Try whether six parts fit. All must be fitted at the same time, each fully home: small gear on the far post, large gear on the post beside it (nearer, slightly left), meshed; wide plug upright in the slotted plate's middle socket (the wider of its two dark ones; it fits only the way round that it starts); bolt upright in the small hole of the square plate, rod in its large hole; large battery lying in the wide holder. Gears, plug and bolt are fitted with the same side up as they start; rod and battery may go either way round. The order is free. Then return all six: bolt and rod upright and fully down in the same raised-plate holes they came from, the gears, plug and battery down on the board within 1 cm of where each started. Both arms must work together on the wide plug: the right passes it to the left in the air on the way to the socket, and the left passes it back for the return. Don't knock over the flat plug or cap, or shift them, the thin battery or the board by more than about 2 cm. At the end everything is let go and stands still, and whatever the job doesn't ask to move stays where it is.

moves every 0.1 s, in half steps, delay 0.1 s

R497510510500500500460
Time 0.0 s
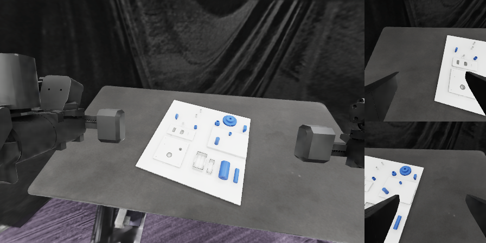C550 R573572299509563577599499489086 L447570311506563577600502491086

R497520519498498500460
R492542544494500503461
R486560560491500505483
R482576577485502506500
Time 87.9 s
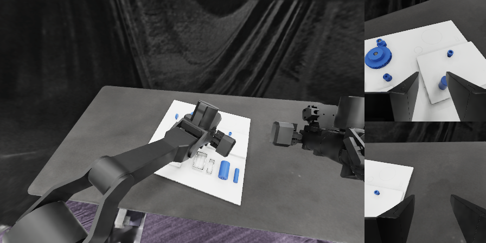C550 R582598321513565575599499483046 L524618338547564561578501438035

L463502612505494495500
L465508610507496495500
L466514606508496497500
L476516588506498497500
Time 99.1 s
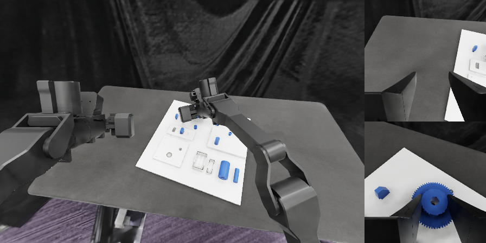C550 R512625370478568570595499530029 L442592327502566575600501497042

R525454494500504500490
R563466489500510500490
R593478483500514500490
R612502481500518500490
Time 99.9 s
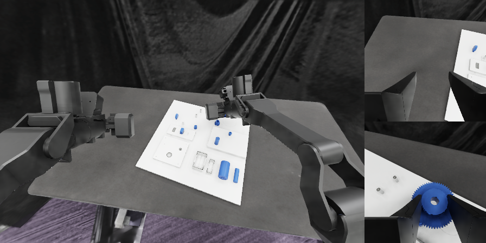C550 R541621366490569572599499514029 L442592327502566575600501497042

R544556494500508500490
R518540498
R508528499
R502516500
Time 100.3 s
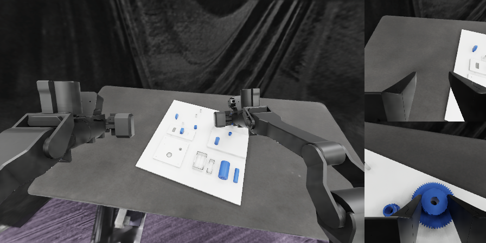C550 R550631364494569573600499509029 L442592327502566575600501497042

R500510500
R500510500
R500510500
R500508500
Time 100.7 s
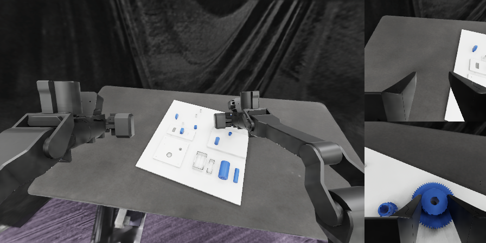C550 R550633364494568573600499509029 L442592327502566575600501497042

hold
hold
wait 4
R500498500500500500519 L512508502500502500489
R502498500500500500519 L525516507498506500489
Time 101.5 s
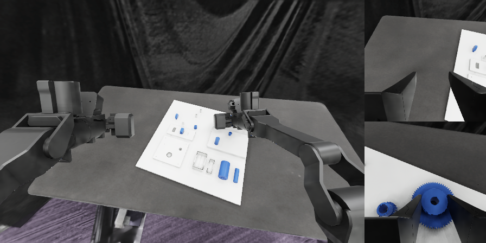C550 R550633364494568573600499509029 L442592327502566575600501497039

R502498500500500500518 L554534513500512500500
R502496500 L577548518502518500506
R503476494 L598560521502522500500
R504454485 L602562522502522500500
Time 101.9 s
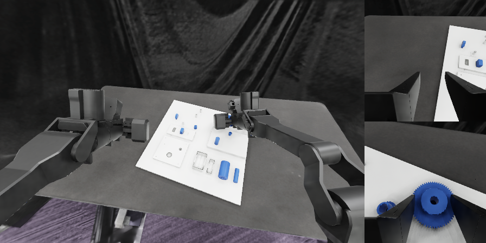C550 R550632364494569572600499509046 L457601330511565575599501485032

R516450470502502500500 L606564522504520499500
R528456456502504500500 L608566522504520499500
R551452430502510500500 L604564524504518499500
R565438412502512500500 L602562524504516499500
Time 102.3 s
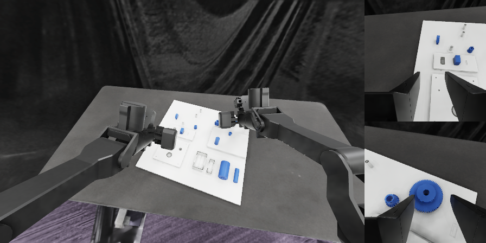C550 R554624357495568573600499507046 L475612334521564574596501472032

R574434403502514500500 L584554525504512499500
R574434403504516499500 L568546523502508500500
R573436401504518499500 L539532519
R574436403504518499500 L522520515502502500500
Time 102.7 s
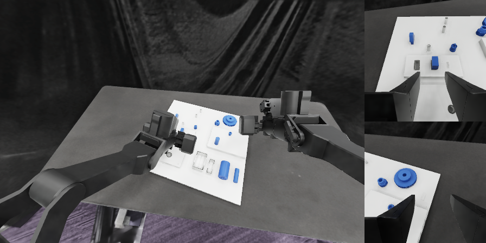C550 R569608336504566575600499495046 L492624338527563573594502465032

R563444417502516500500 L509508509
R553456428502514500500 L503502506
R536468451502510500500
R524480468502508500500
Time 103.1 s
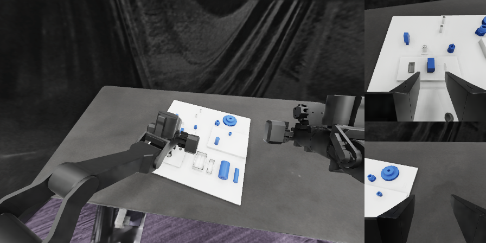C550 R580600324511565575599499486046 L493625339527562574593501464032

R510492486
R503496495
hold
hold
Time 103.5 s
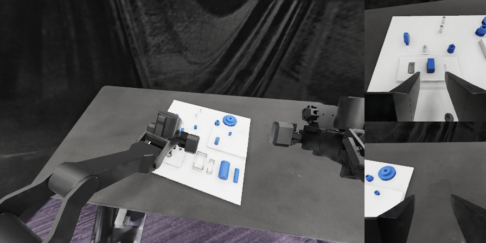C550 R582598321513564575599499484046 L493625340527562574593501465032

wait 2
L500506502
L505510505
L504518518
L507524525
L507526525498500498494
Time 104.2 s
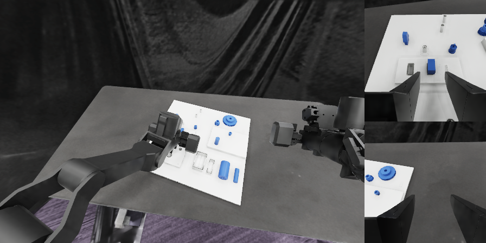C550 R582598321513564575599499484046 L493628342527562574594502465032

L507524523498500500494
L506518517500500500491
L504512512
L501506506500500500476
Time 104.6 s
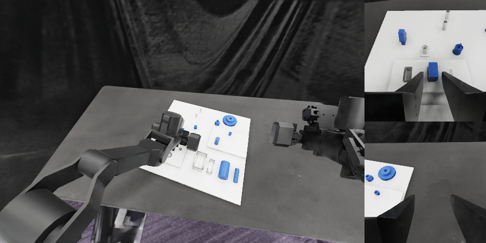C550 R582598321513564575599499484046 L495633346527563573593501464014

L500500502500500500486
L500500500500500500490
L500500500500500500491
L500492500500500500491
L502488500
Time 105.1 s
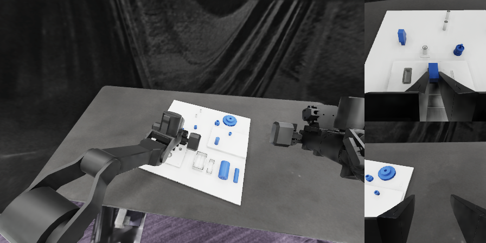C550 R582598321513564575599499484046 L495633346527563573593501465009

L500478502
L500474500
L500466500
L500462500
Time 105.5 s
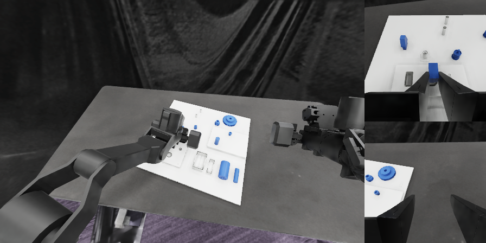C550 R582598321513564575599499484046 L495628346527563573593501465009

R486502498500496500486 L501466494499512510491
R469502496500492500486 L504474483499524522491
R436506491508480499500 L506474471497544539491
R413508486514472498506 L507468465495556549491
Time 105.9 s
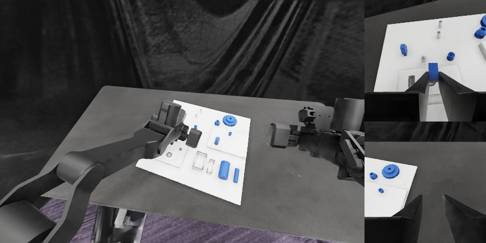C550 R578598320510564576599499488030 L495622344528566569588510454009

R395510482522462497500 L507466461495566551491
R388510481528458496500 L506468459496568547491
R388510481532456496500 L506470459498572543491
R390510481532458496500 L506470459498574541491
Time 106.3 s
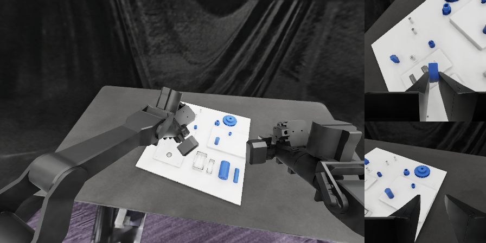C550 R557601316490551585599497513031 L497615337533579552551532420009

R392510480534458497500 L508468458497574535491
R394508480536458497500 L506470459498576533491
R394508480536458497500 L506474459498576527491
R397510482538458497500 L506470459499578522491
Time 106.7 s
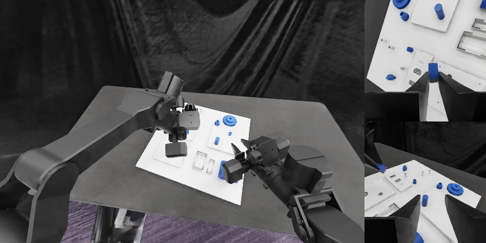C550 R536603313464530589591489540031 L499609329535588532496536407009

R399510486538460499500 L506470459498576516491
R399508488538462499500 L506472459500574512491
R413506496532470500500 L505478465499564508491
R425506500526474500500 L504482471501552504491
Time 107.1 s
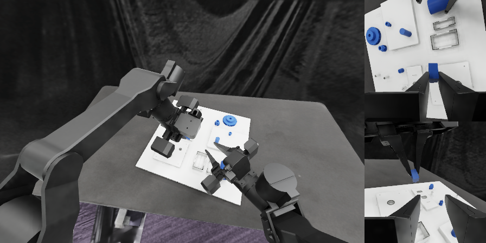C550 R516605310441508580577475559031 L500603322537592511446531422009

R452500507516484500500 L502488482500534502491
R469500510508492499500 L503492490500522500491
R485500508 L501496496500510500491
R494502503
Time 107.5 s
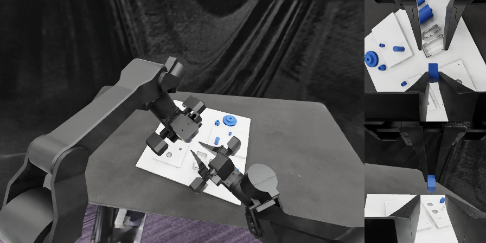C550 R506605312433501574570469564031 L501601318538592502429530436009

R500500500
hold
hold
R495500505
R489498510
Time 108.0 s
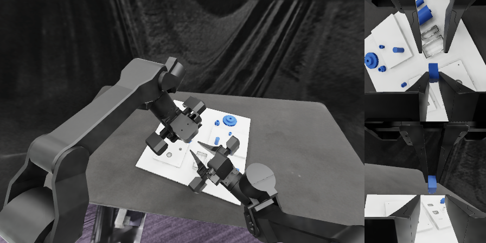C550 R506605312433500574571469564031 L501601318538592502429531436009

R482496519502500502495
R477498523500498502495
R481498521500498502491
R488498514
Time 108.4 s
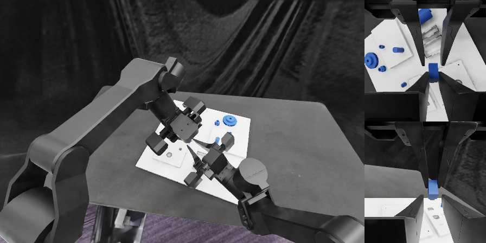C550 R503605315433500574570469564023 L501601318538592502429530436009

R495502507500500500477
R498500502500500500484
R500500500500500500491
R500500500500500500492
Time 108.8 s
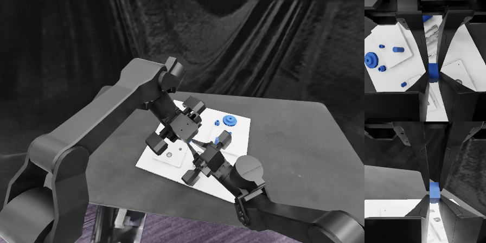C550 R501605316432499574570469564009 L501601318538592502429531436009

R500500500500500500492
R500500500500500500492
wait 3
L500500500500500500517
L498500500500500500517
L498500498500500500516
hold
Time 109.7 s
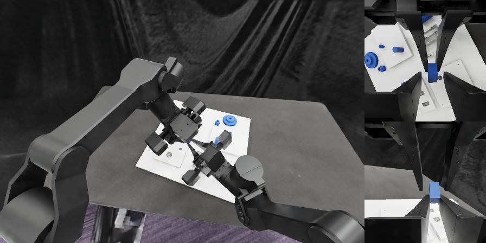C550 R502605317433500574570469564009 L501601318538592502429530436027

R507502495 L494494503
R513504490 L489488506
R522506481 L481478509
R527508476 L477472511
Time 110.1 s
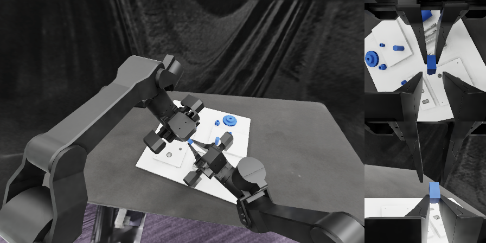C550 R504606315433500574570469564009 L499599319538592502429531436026

R535504491492508501492 L472466514
R540496511484516504492 L468464517
R559500532473530506492 L465474513500484500517
R575506544465538507492 L467488509498468500517
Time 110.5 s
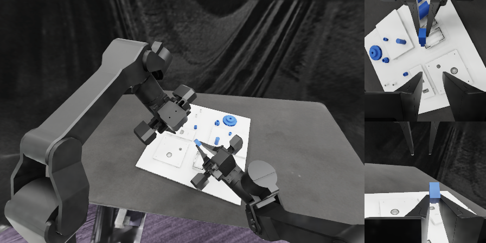C550 R512606315441506580577476559009 L492592322538592503431531435034

R584512555463544509492 L457498508498446498508
R585514557463544509492 L445498510499432496500
R585518557465546509492 L439498508499422492500
R587520557467546509492 L439498508501420490500
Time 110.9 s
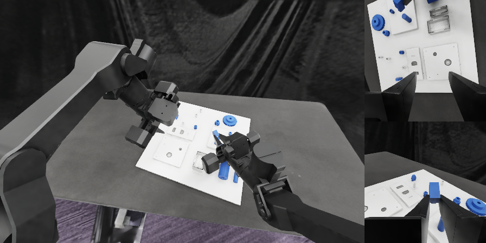C550 R529609327467527591593493536009 L482592324535592519466531411042

R585524557469546506492 L439498508502420486500
R585528557469546506492 L439500508502420484500
R582534555471548506492 L438500506503420477500
R582538553474548504492 L438498506505420475500
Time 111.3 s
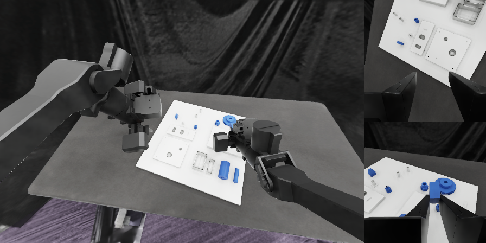C550 R545615338496546589600502504009 L470592325528588539522533408042

R578548552478544501492 L439498508506422473500
R574556550480540501492 L439498508508422471500
R554560537484530500492 L438502506510424466500
R538558525490522501492 L438500506511424464500
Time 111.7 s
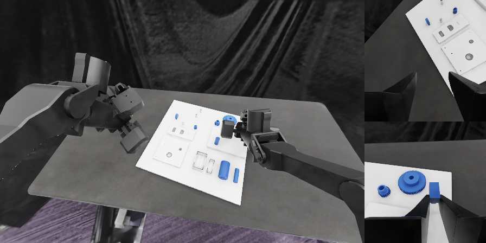C550 R560626348520558579597500476009 L457591326519580557572528437042

R518546514494512501492 L440500506515428462500
R507530507 L442498506517430461500
R501516504 L450500505513442466500
R500512502 L460498503512454470500
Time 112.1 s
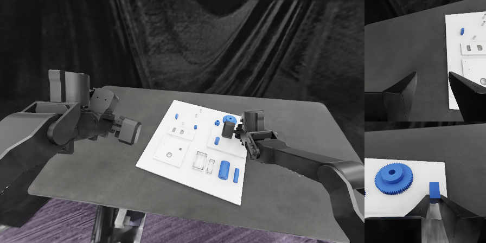C550 R562633349523560577596499471009 L446592326506570571598510482042

R500510500 L474500502509470481500
R500510500 L484500500506480487500
R500506500 L492500501503490495500
hold
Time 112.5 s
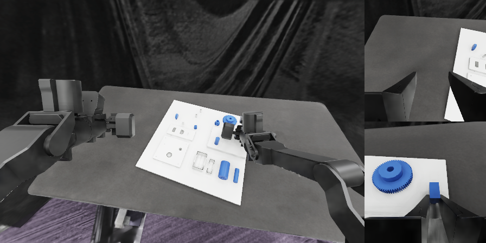C550 R562634350523560577596499471009 L442592327502566575600501497042

hold
hold
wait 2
R502500500500500500518
R502498500500500500518
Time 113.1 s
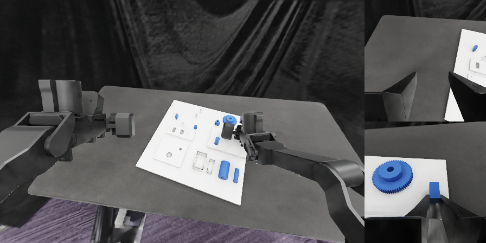C550 R562634350523560577596499471010 L442592327502566575600501497042

R502498498500500500516
R502496500
R497484494
R497474492
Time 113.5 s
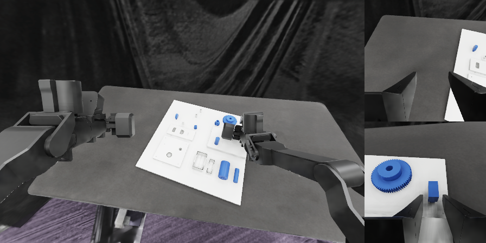C550 R562634349523560576596499471025 L442592327502566575600501497042

R496458486
R493450481
R491452467500500500536
R488460459500500500536
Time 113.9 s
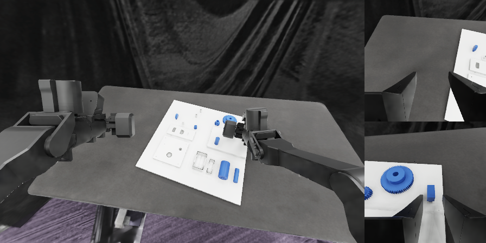C550 R561625345523560577596499471039 L442592327502566575600501497042

R487470451500500500522
R485472448
R488482459
R493488475
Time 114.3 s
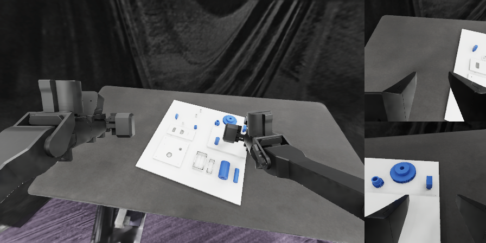C550 R558621336523560576596499471061 L442592327502566575600501497042

R497492490
R499496496
hold
hold
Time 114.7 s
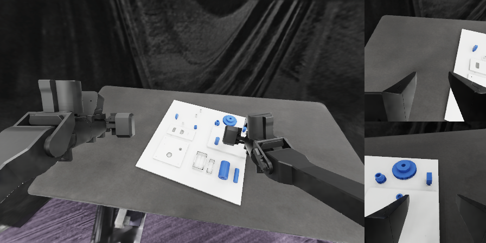C550 R558620334523560576596499471061 L442592327502566575600501497042

R500496502
R500496502
R500496502
hold
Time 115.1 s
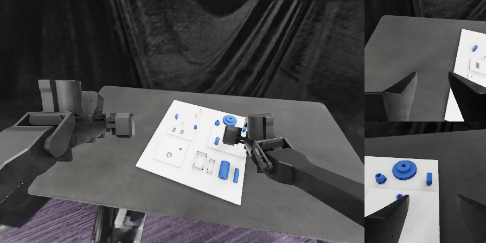C550 R558619334523560576596499471061 L442592327502566575600501497042

hold
hold
hold
hold
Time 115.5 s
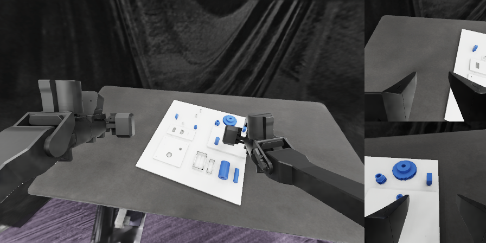C550 R558619334523560577596499471061 L442592327502566575600501497042

hold
hold
hold
hold
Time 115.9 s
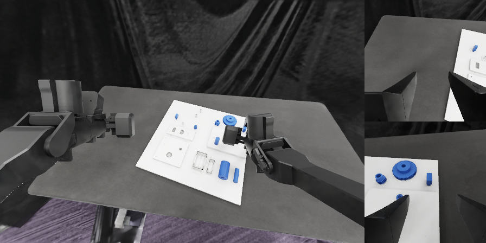C550 R558619334523560577596499471061 L442592327501566575600501497042

hold
hold
hold
hold
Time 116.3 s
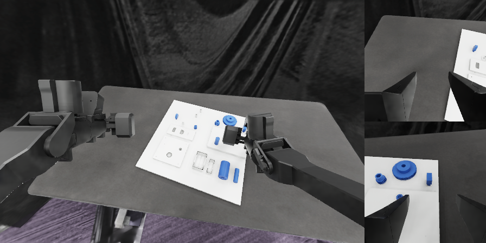C550 R558619334523560577596499471061 L442592327501566575600501497042

done
